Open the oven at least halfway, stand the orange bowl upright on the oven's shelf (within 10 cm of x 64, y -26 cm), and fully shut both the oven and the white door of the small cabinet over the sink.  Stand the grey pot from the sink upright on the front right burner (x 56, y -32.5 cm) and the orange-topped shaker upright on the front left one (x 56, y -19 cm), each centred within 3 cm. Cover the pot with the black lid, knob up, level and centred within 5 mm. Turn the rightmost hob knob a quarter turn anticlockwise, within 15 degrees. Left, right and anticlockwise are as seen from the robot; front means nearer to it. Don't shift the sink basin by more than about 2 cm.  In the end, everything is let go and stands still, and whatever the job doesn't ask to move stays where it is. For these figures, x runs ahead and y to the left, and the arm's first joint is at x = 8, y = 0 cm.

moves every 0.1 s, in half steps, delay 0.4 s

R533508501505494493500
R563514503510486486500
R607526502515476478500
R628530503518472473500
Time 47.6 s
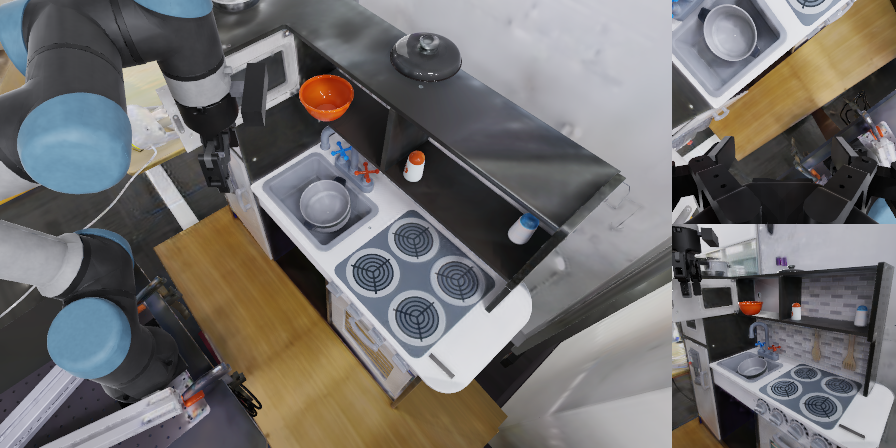C558 R457622357499600502504502400085

R644536503520470471500
R644536503522470470500
R642536501523464466500
R639534499527460462500
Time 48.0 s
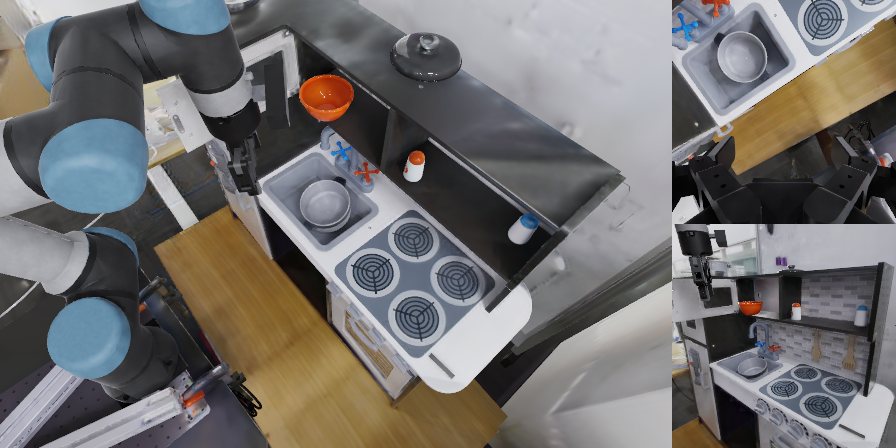C558 R470625357509599509514508401085

R621526496532454455500
R604520494535450452500
R586512491537446448500
R579512490537446448500
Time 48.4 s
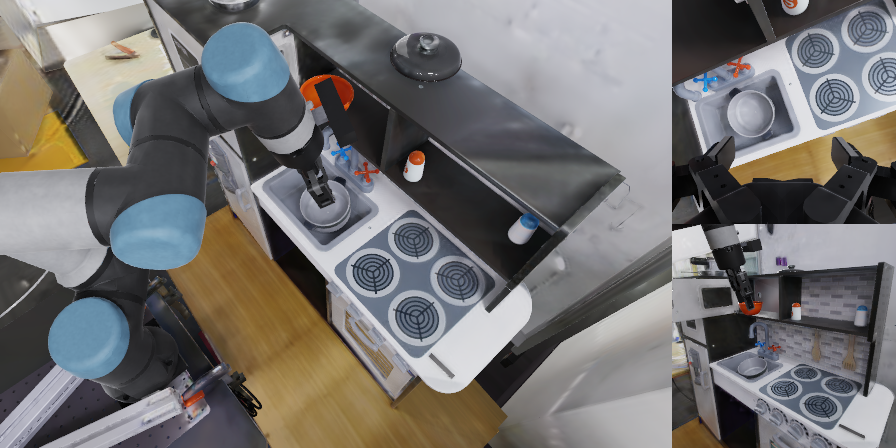C558 R497630358526593527537516409085

R567510490535450450500
R561510491532454455500
R549508493527464464500
R544506493522470470500
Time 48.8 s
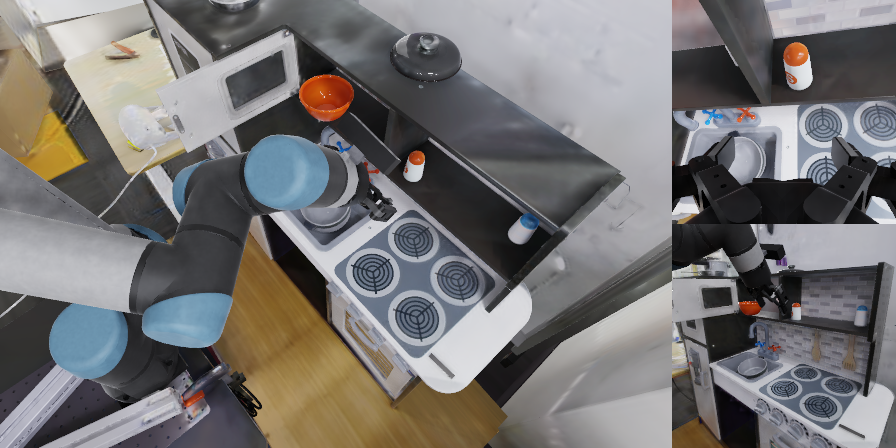C558 R516633357539573556570517430085

R530504496515480480500
R522504497510484484500
R508504497505494493500
R504502497
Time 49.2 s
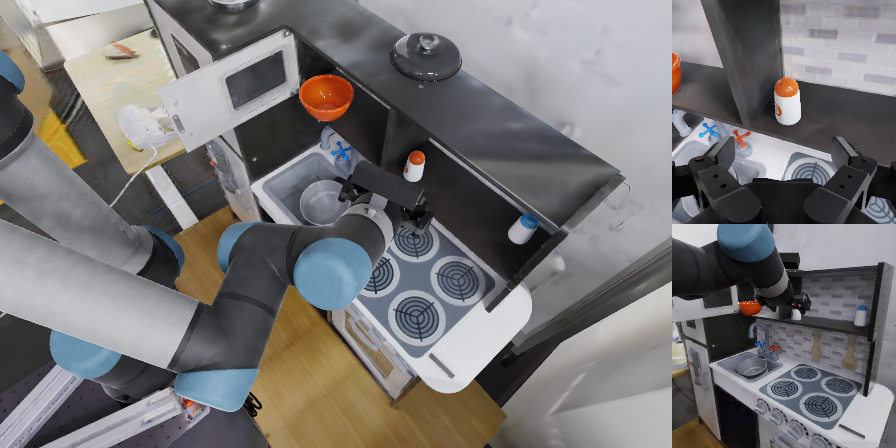C558 R527634356537549579589505455085

hold
hold
hold
hold
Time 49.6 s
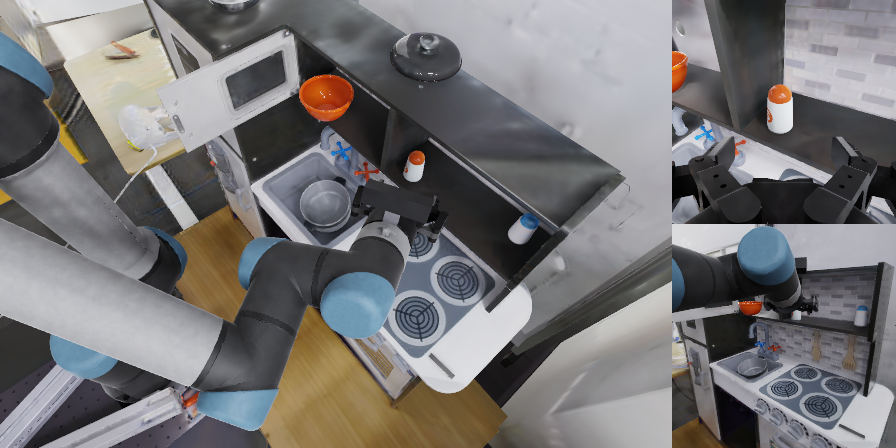C558 R530634356534541585593499463085

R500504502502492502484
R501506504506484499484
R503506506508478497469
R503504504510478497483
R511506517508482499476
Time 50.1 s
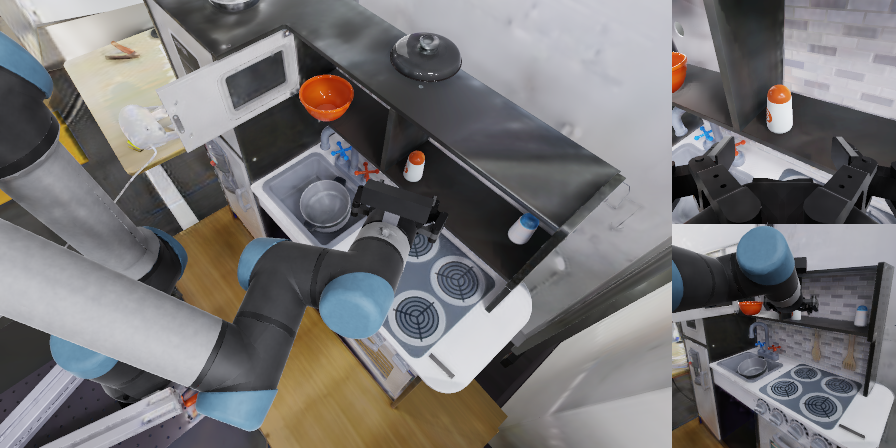C558 R530634356534540585593500463084

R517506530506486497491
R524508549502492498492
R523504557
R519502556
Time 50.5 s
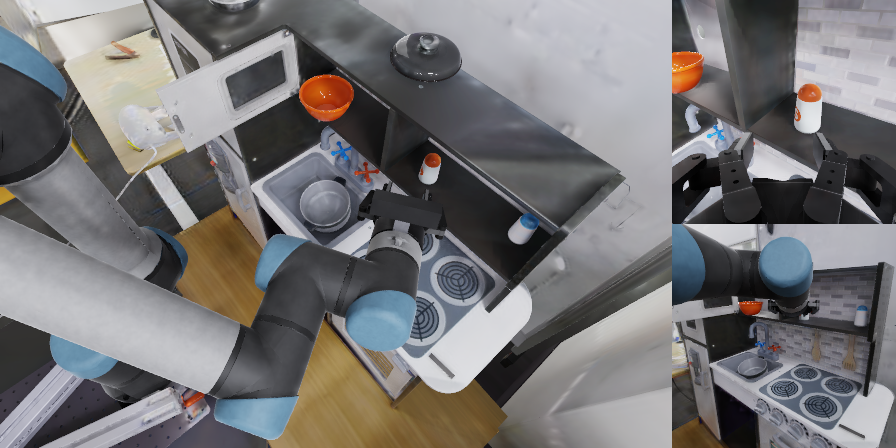C558 R531635357523536590597500475053

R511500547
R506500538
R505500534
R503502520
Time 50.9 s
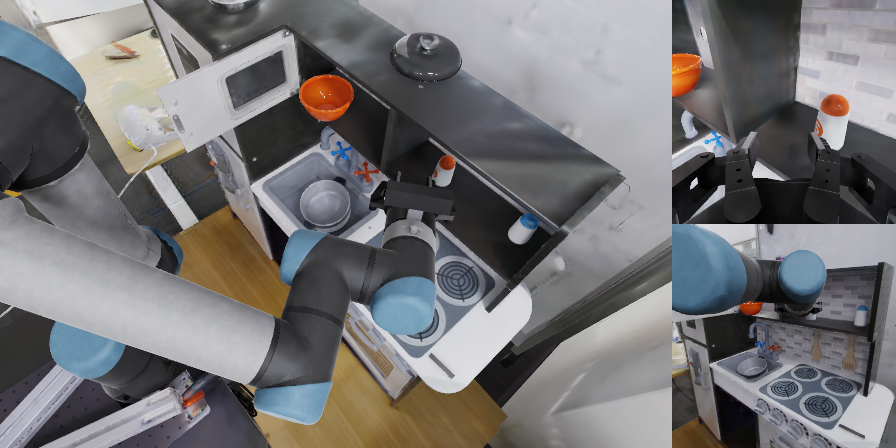C558 R535636365519535592598500480044

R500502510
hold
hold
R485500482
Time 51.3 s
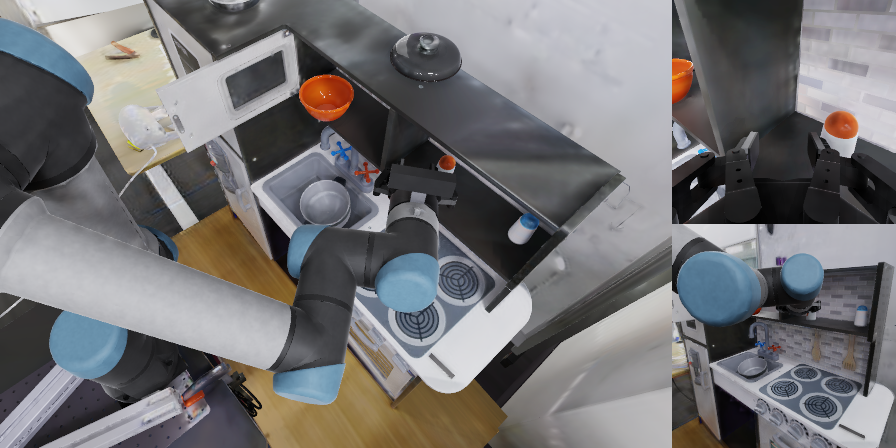C558 R536636371519534592598500480044

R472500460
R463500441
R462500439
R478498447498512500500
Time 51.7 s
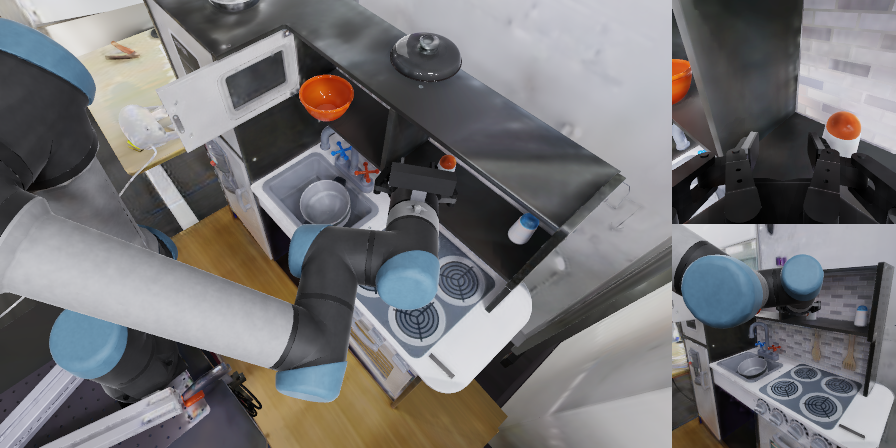C558 R536636371519534592598500480044

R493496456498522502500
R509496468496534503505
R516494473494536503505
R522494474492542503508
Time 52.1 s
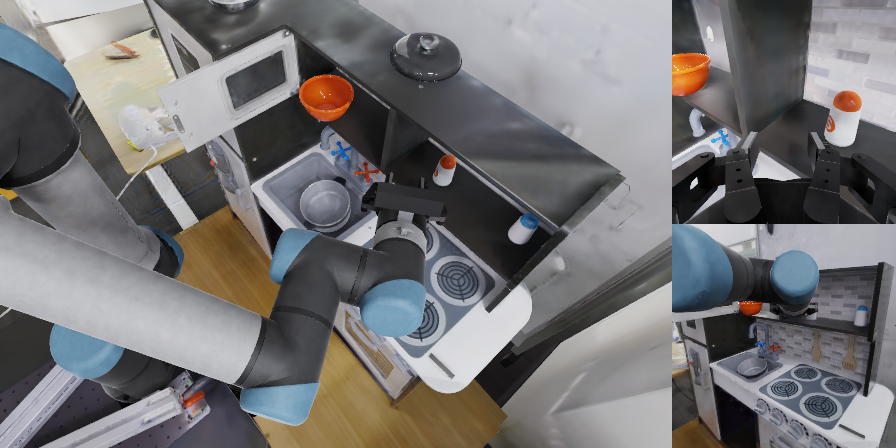C558 R530636362519535592598500479044

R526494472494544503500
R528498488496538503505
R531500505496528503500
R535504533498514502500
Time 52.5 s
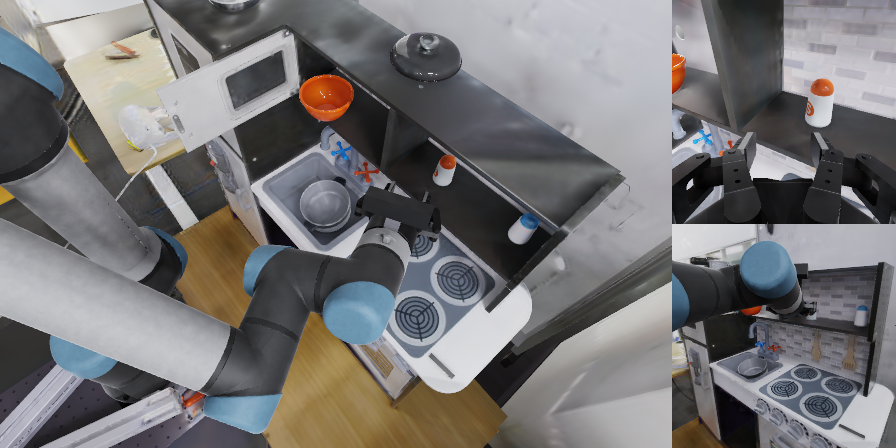C558 R532635356537537585592500460049

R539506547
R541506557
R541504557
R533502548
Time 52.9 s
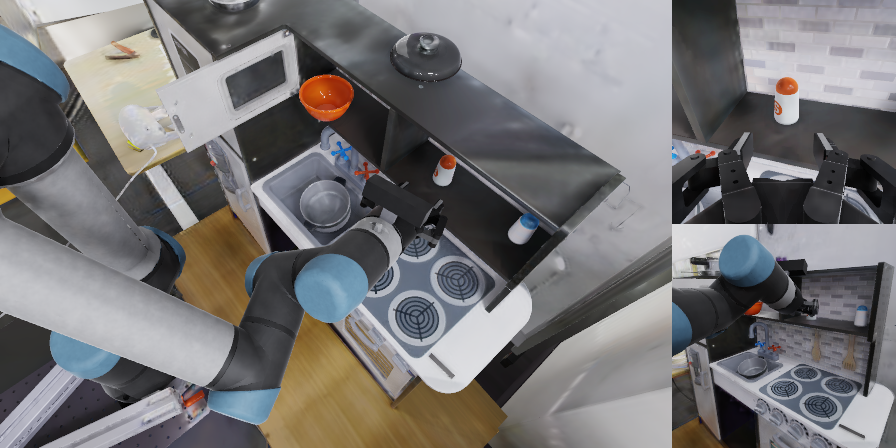C558 R537635354554540574581500441054

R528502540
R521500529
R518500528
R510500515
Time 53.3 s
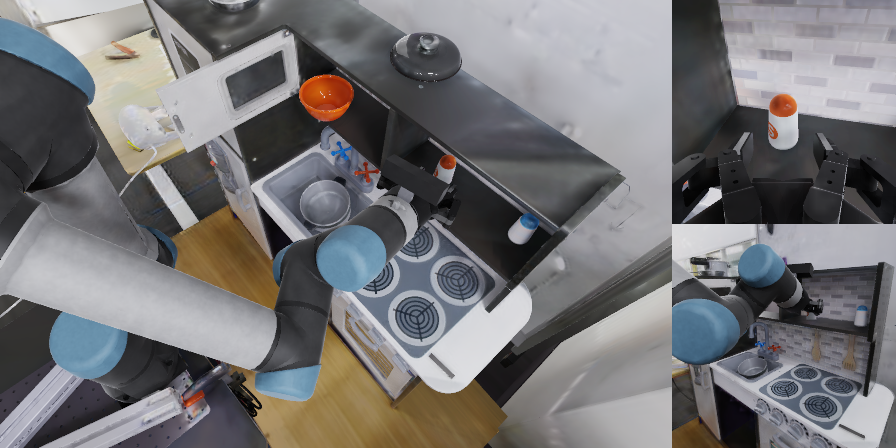C558 R545636363555540573580500440054

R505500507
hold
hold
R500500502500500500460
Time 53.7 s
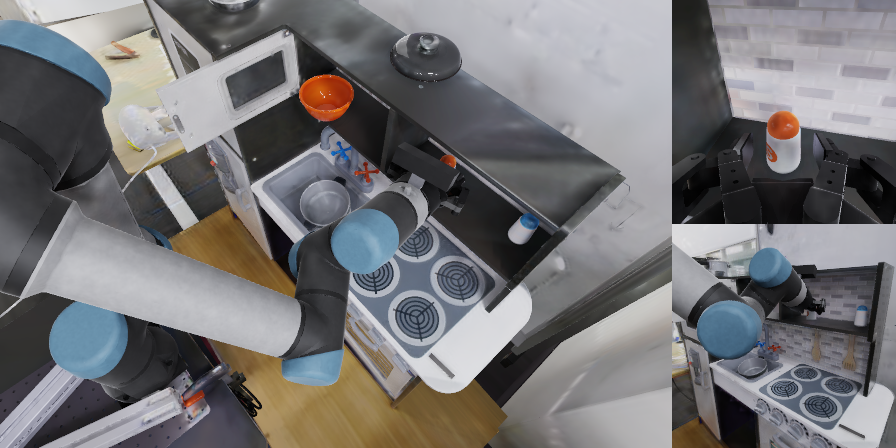C558 R549636369555540573580500440054

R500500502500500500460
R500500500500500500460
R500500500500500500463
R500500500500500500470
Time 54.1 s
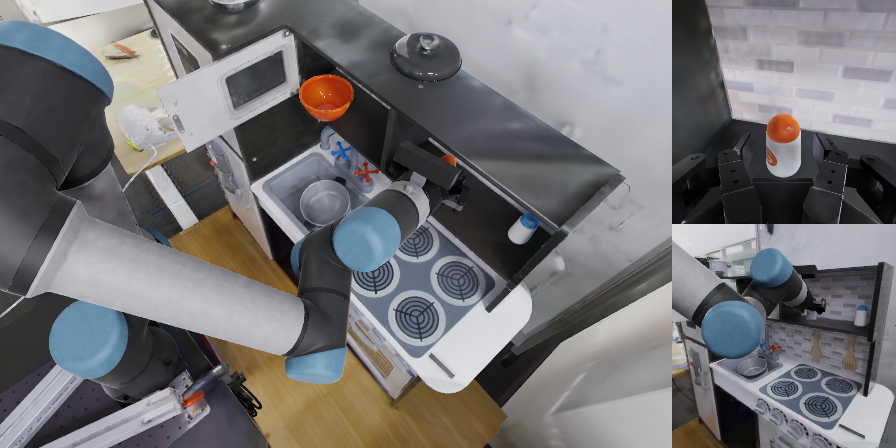C558 R549636369555540573580500440053

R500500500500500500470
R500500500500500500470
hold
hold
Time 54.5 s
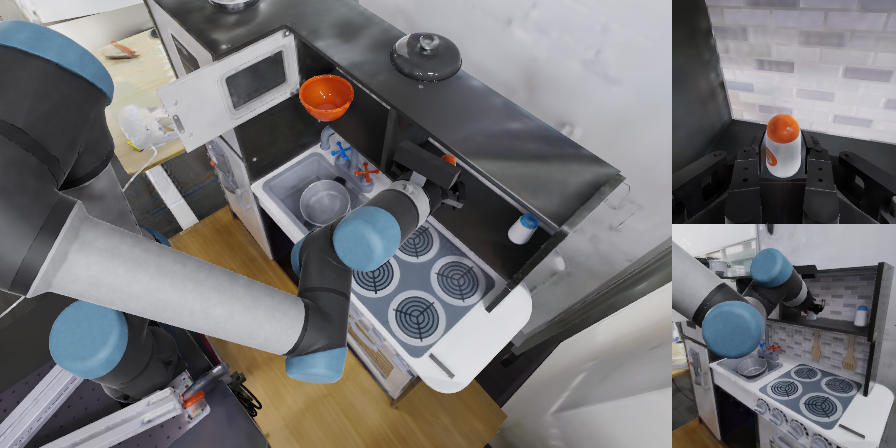C558 R549636369555540573580500440030

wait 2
R490492485
R480486473
R459486445
R447494427
R437498415
R437498416
R447496433
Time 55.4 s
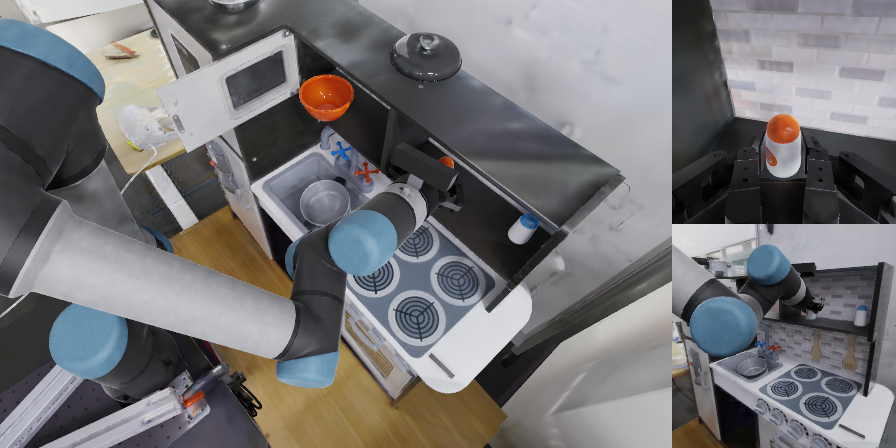C558 R547634366555541573580500440030

R460496449
R480498475
R492500489
hold
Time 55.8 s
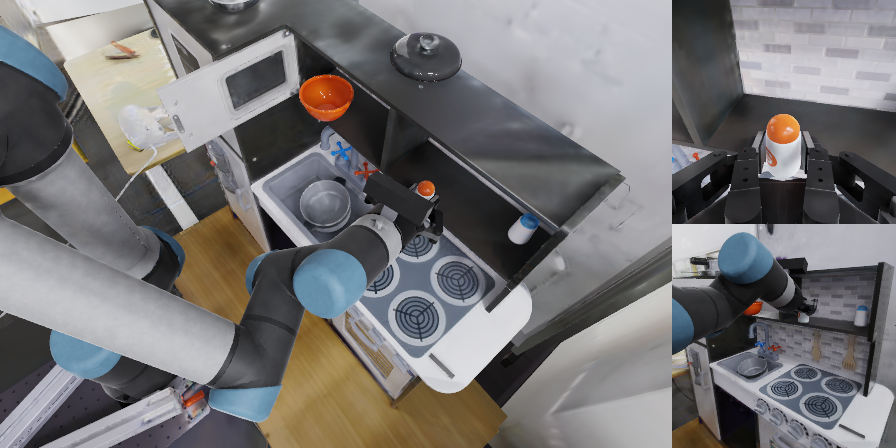C558 R536634352555541573580501440030

hold
R483528494
R466554491500496500490
R454596491500494500490
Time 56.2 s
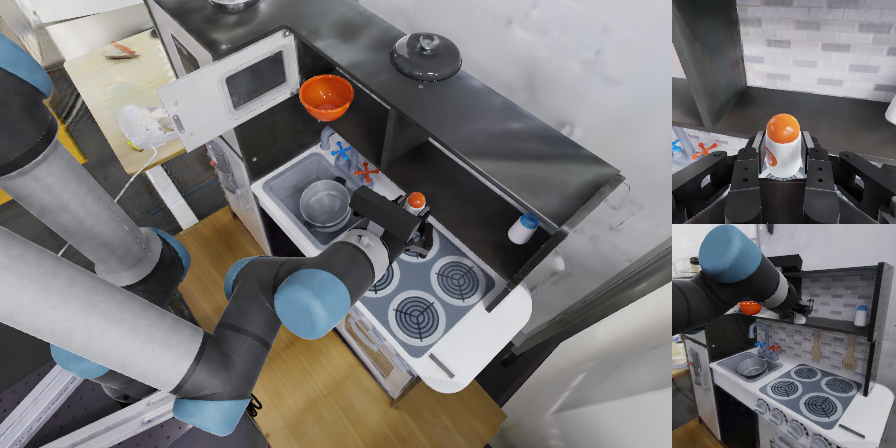C558 R532634347555541573580500440030

R452614491500492500490
R457636496500494500490
R465638499500492500490
R478630501
R486616500
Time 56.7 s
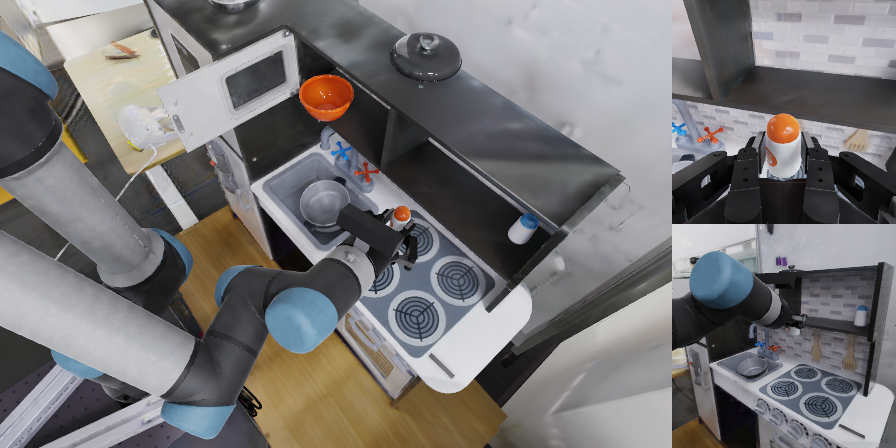C558 R527645346553541575582500442030

R494596499
R496586501
R498558500
R498538500
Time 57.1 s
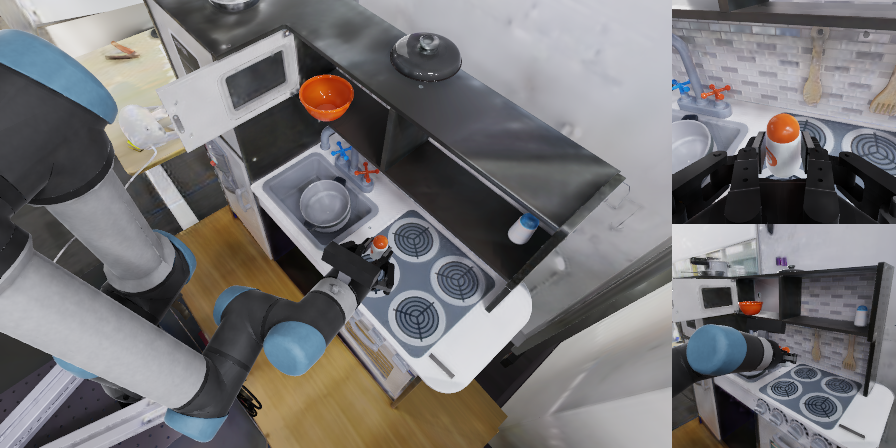C558 R521669346550541577584500446030

R500522500
R498522500
R498514500
R498506500
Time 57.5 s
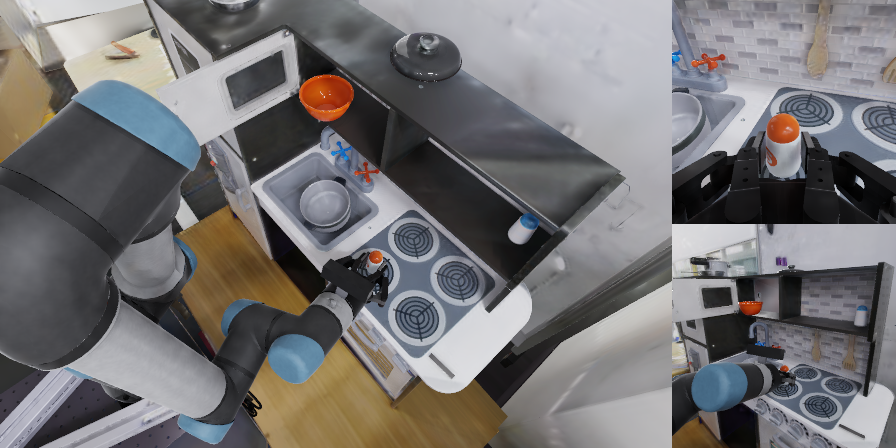C558 R520683346550541577584500446030

R500500500500500500527
R500500500500500500527
R500500500500500500527
R500500500500500500520
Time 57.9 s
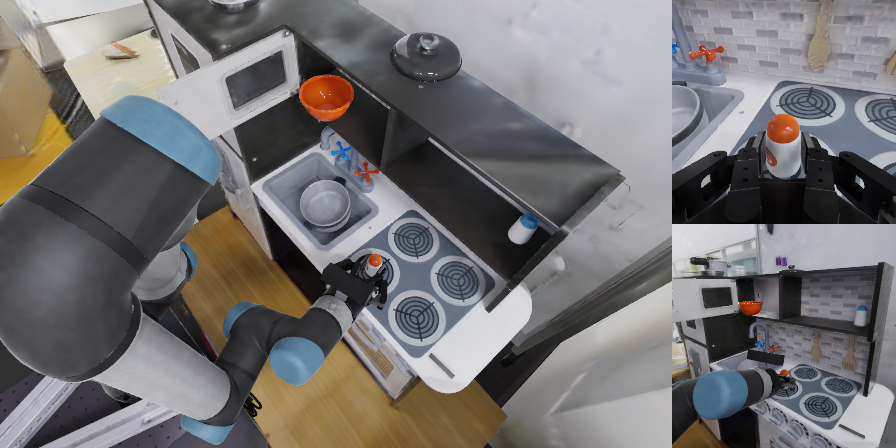C558 R520687346550541577584500446030

R500500500500500500508
hold
hold
hold
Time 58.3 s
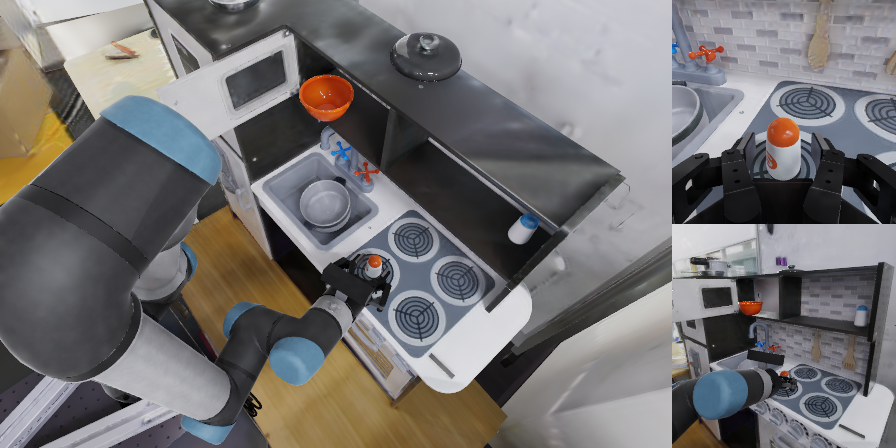C558 R520687346550541577584500446054

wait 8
R495478493491500505500
R490454485481500511500
R475430494474502516508
R465426509472506516508
R441432549472512518523
R427438578470516519516
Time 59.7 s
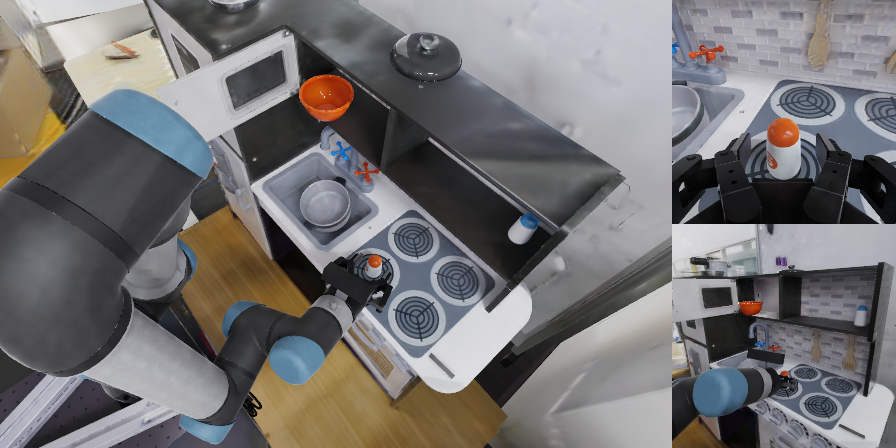C558 R520685345549544575584501445058

R419474607474516518518
R425502617478516517506
R430532624482514515500
R432536626482512515500
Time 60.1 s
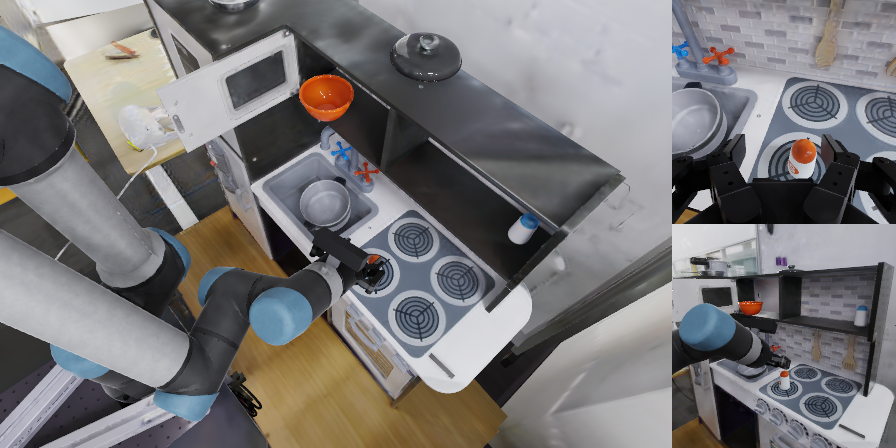C558 R512673349546562564581501441073

R434542623482510515500
R434540625482510515500
R439538616484510513500
R443534608486510512500
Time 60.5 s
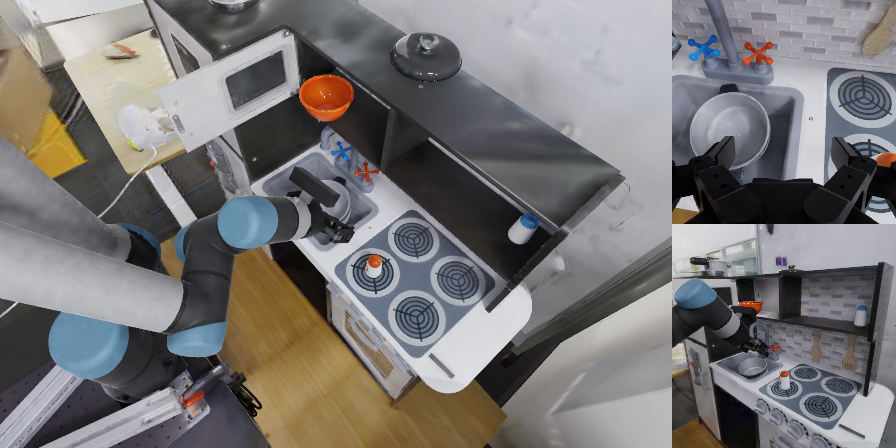C558 R498673370544575550575500433085

R457526579489508510500
R470518557493504507500
R486508526
R494502511
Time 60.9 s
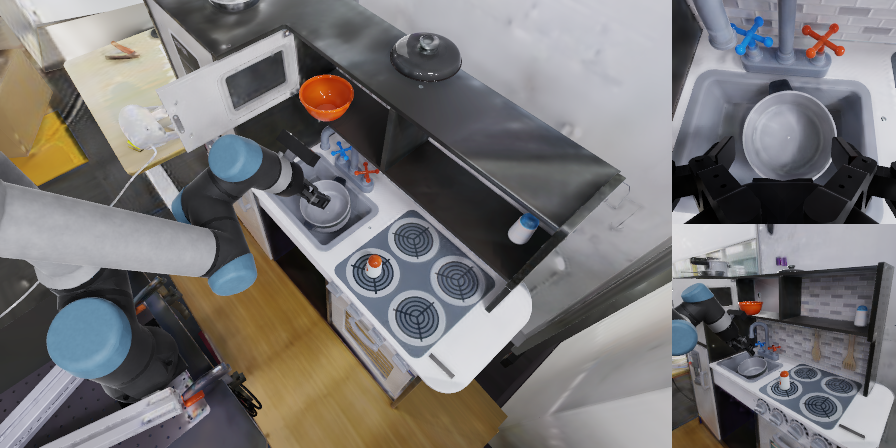C558 R486681392540583538570499429085

hold
hold
R500510502500500500483
R501520504502500500483
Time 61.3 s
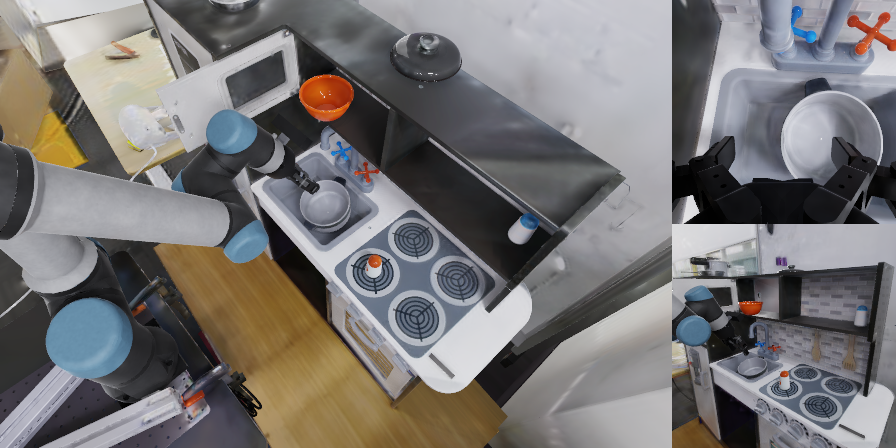C558 R481684401537587534568499427085

R503530504502500500467
R500532502504500499482
R503534504502500500476
R505536505502500500490
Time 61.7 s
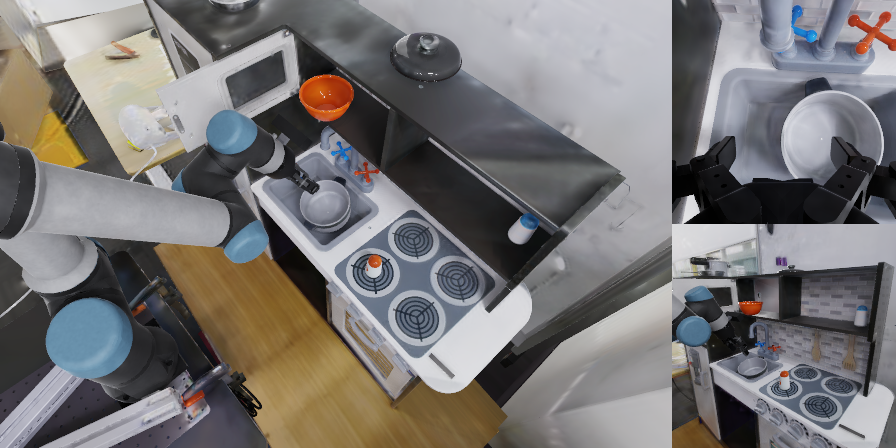C558 R481685402537586534568499427076

R509536507500500500491
R509534507
R509532507
R509528509
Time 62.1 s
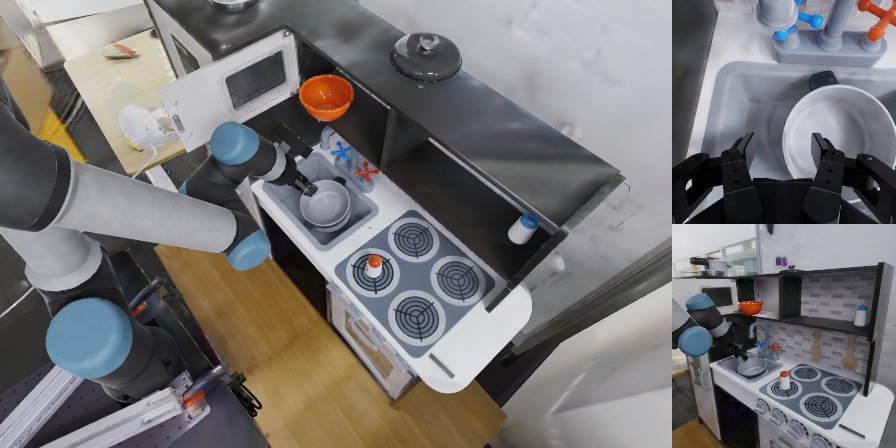C558 R482691402537586536569500427046

R505518505
R503506504
hold
hold
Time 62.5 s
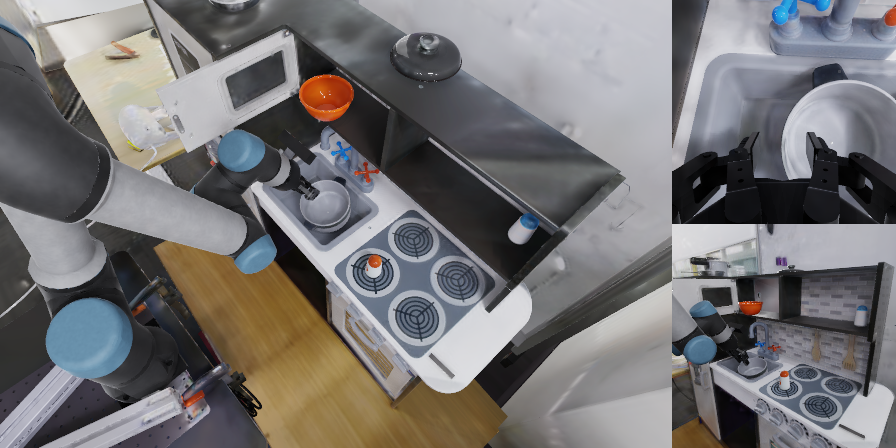C558 R483697403537586536569500427041

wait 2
R500500500500500500460
R500500500500500500460
R500500500500500500460
R500500500500500500476
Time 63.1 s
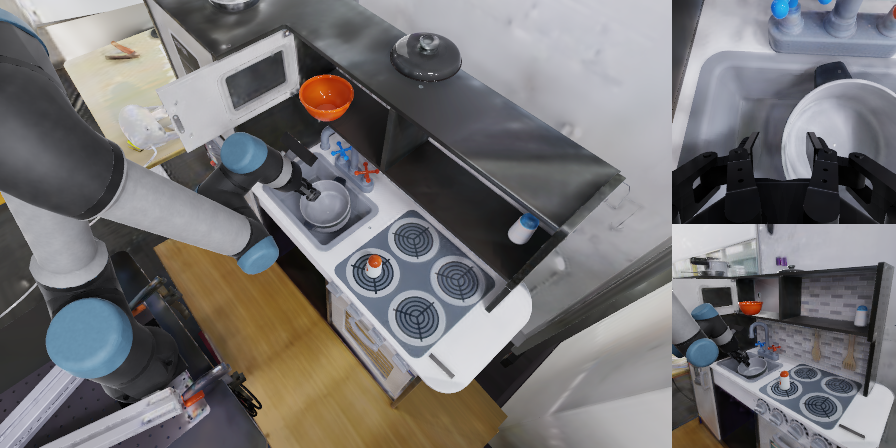C558 R484698404537586536569500427041

R500500500500500500491
R500500500500500500495
R500500500500500500495
R500500500500500500495
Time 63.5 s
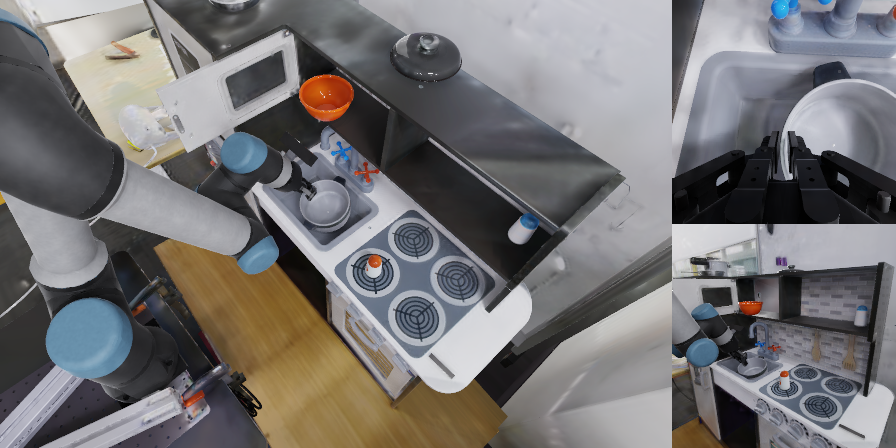C558 R484698404537586536569500427007

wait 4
R498480500
R496460503
R498444498
R497444494
R499440478496500503495
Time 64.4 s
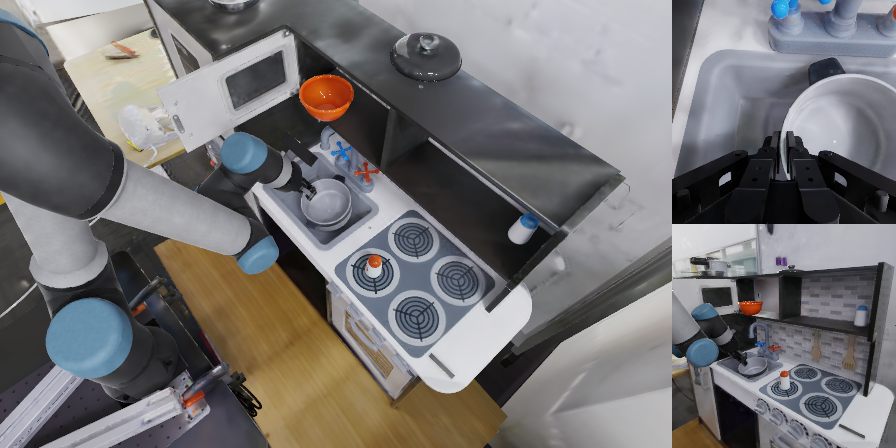C558 R483698404537586536569500427005

R501434465495500505495
R505428451493500507495
R506426446491500507495
R508428444491500507495
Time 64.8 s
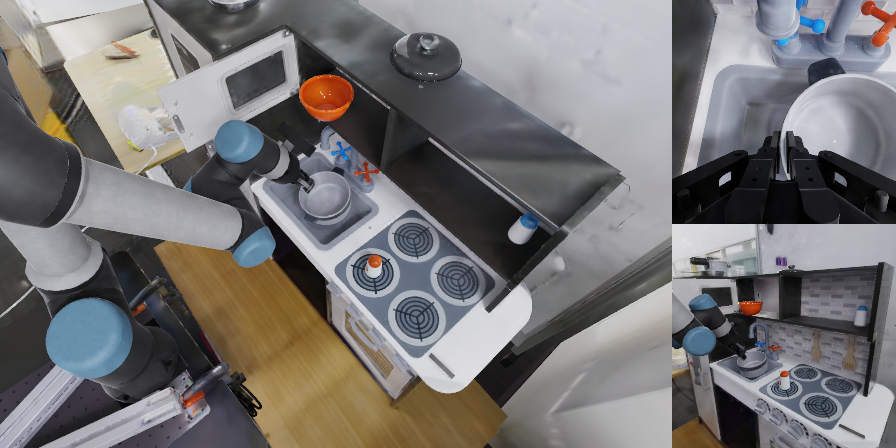C558 R483690403537586535569500427005

R506430445491502507495
R506444457493502505495
R505456467494500503495
R504478483
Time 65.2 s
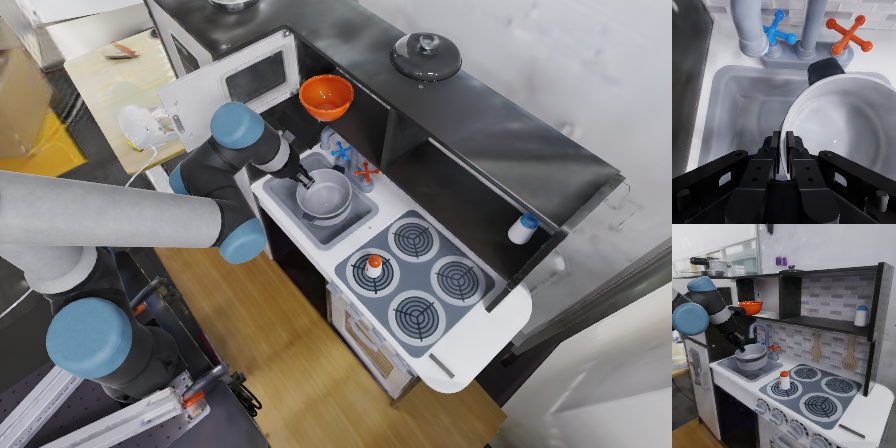C558 R483677395533589531569500427005

R503490491
hold
hold
hold
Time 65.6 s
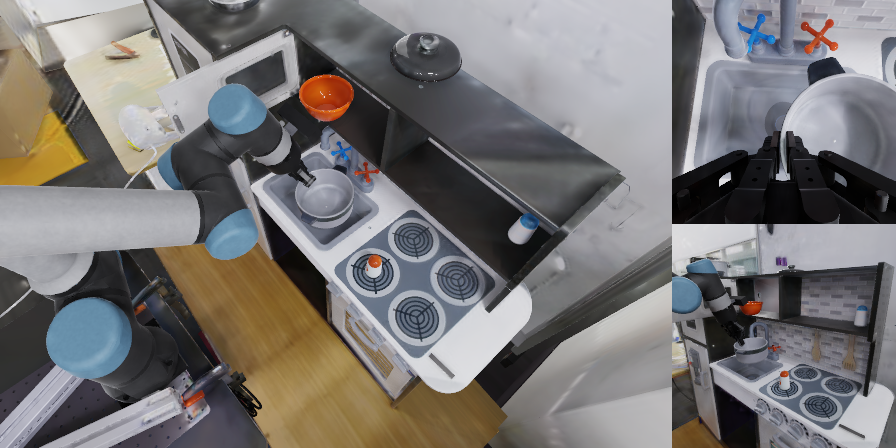C558 R483668388530592526569499427005

R518492475498500502495
R533488451499500504495
R558480418497500509495
R568478403495502509495
R583478392495502509495
R585484392497500505495
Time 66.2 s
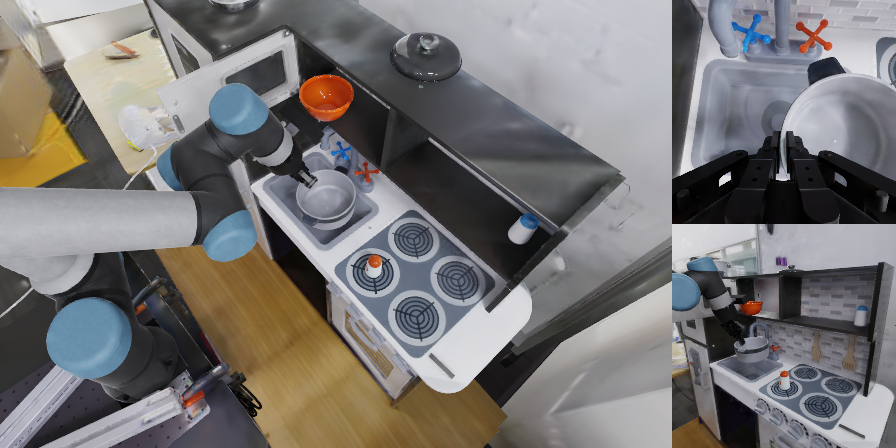C558 R485667385529592526569499427005

R593492395
R595498395
R596500397
R596500397
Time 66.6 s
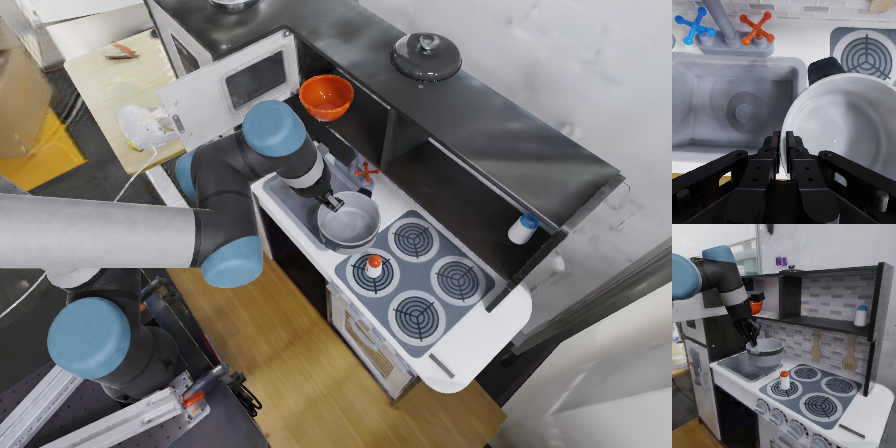C558 R498664367524594523568501427005

R591510403
R587520408
R561552434
R540574456
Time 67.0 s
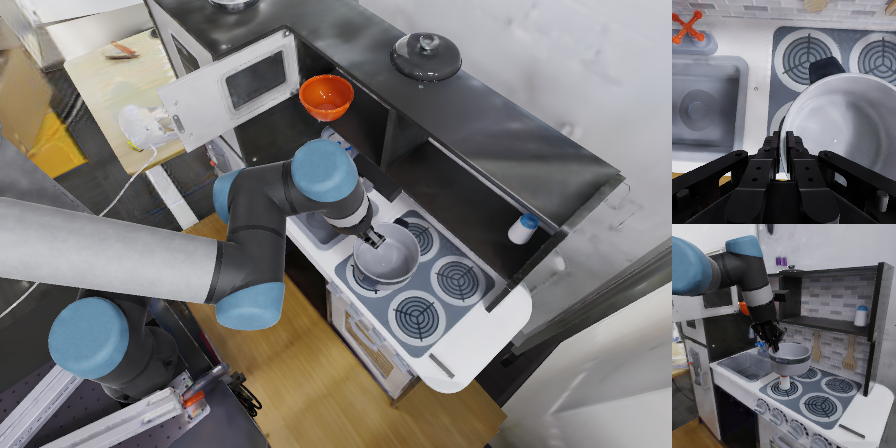C558 R515663348524594523569501427005

R517584479
R512574486
R505552493
R502536498
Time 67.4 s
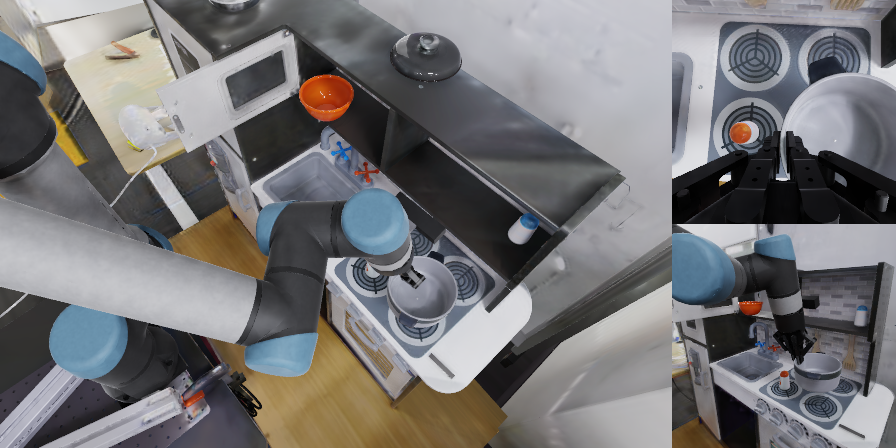C558 R529668334524594523569501427005

R498524498
R498524500
R498516500
R498508500
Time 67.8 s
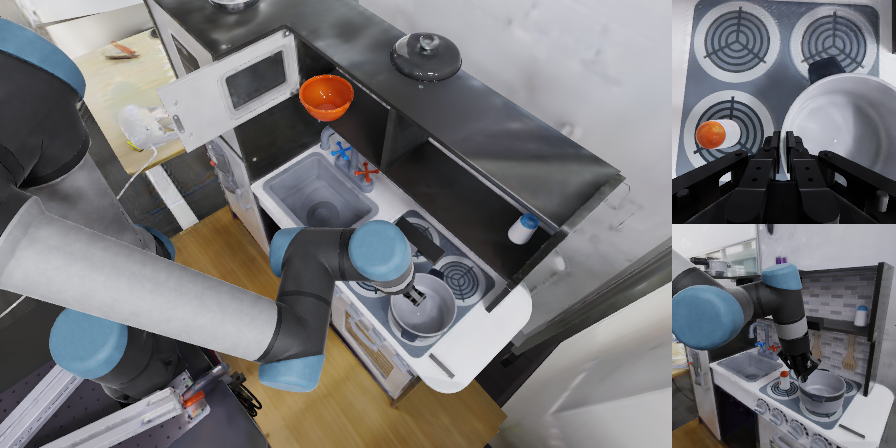C558 R531680331524594523569500427005

R498504500500500502529
R498504500500500502529
R498504500500500502528
R498502500500500500516
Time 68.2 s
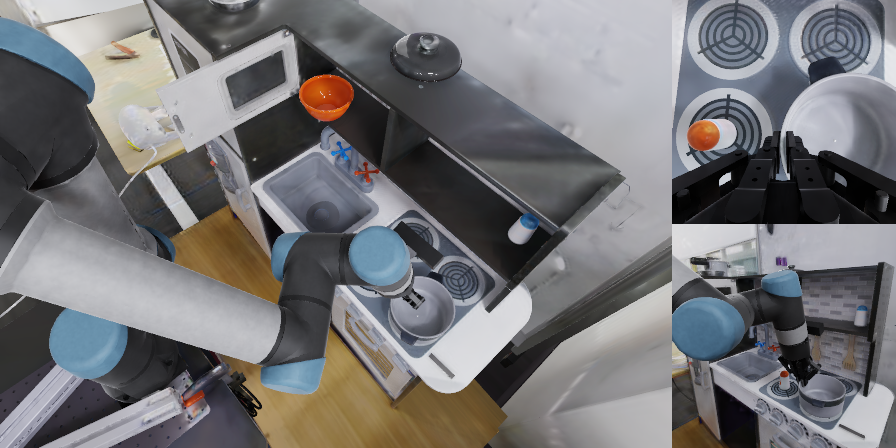C558 R532683331524594523569500427005

hold
hold
hold
hold
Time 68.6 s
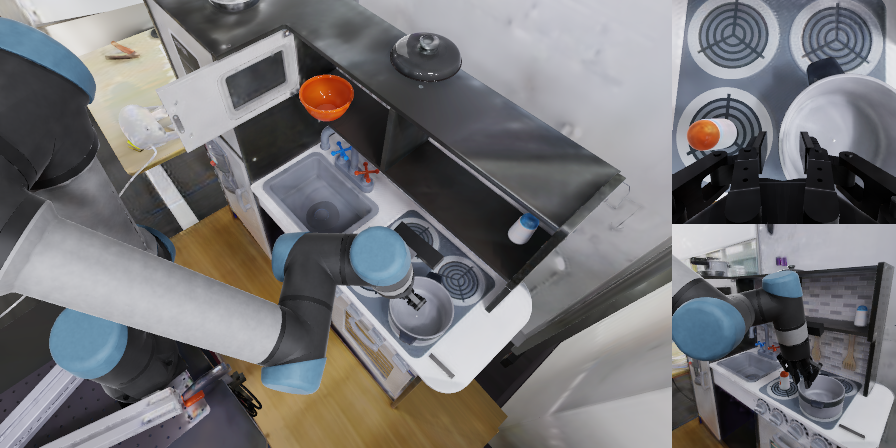C558 R531683331523594523569501427032

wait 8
R495470497
R491440493
R487402506504502497506
R485386520505502493506
R482370541508504489513
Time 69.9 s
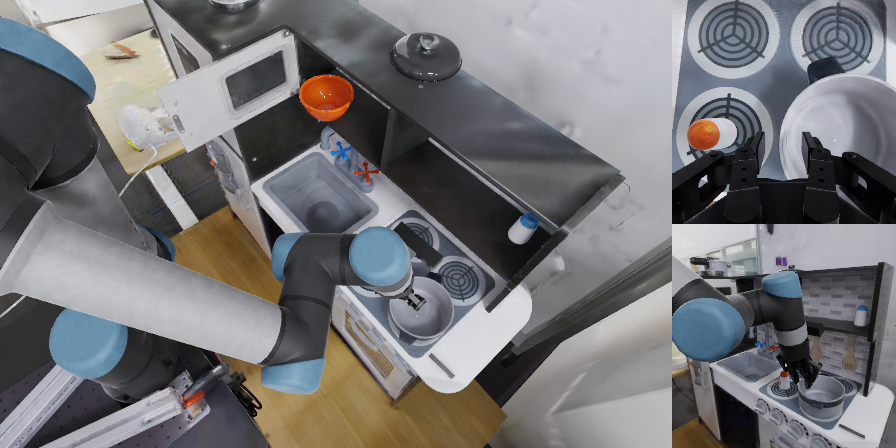C558 R531683331523594523569501427034

R481366551508504489508
R481362560510504488515
R481362560510502488508
R479362560510502486514
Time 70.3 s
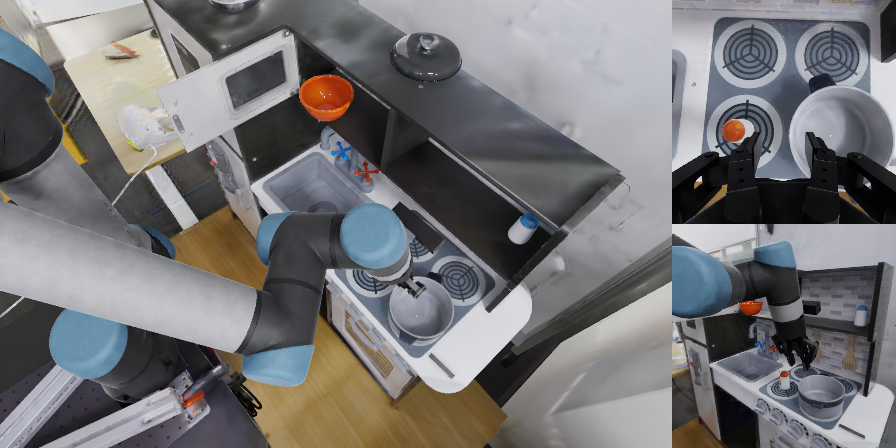C558 R528666333525593525568501426040

R479362560510504486508
R479360560510504486514
R479360560510504488508
R479362560510502488515
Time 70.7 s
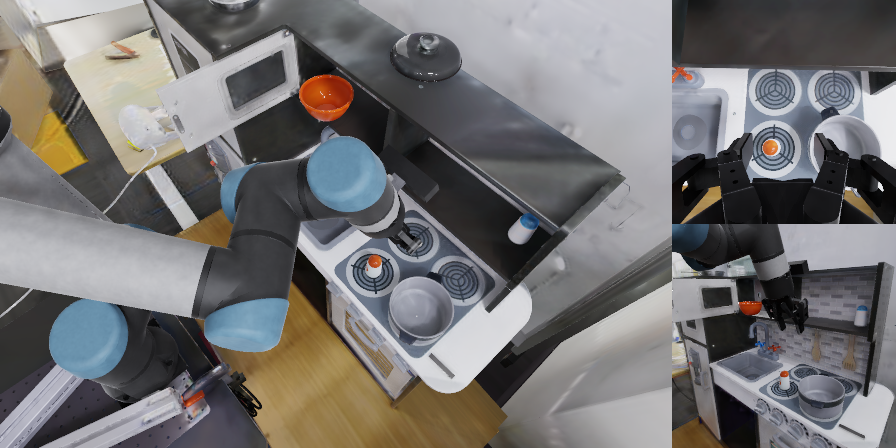C558 R525642343533590530566501425055

R479362560510504488508
R489370572508502489513
R499378585508502489506
R522410608505502493507
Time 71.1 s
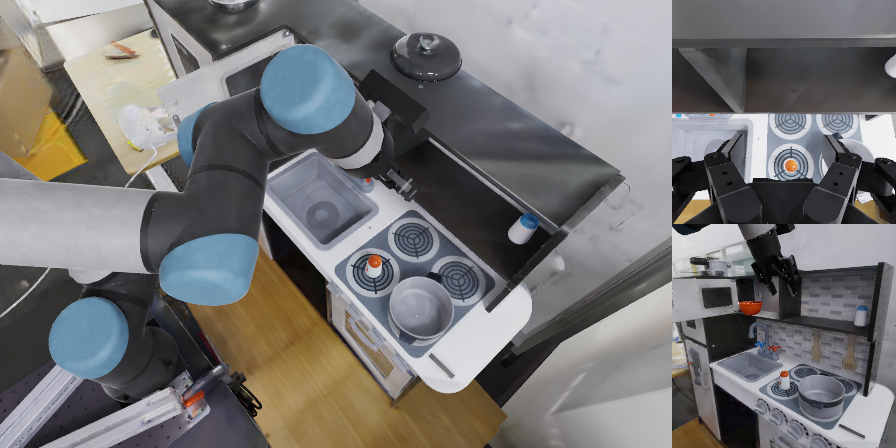C558 R521617354540585534564501423070

R539438622503502495500
R551466624
R552478616
R541488585
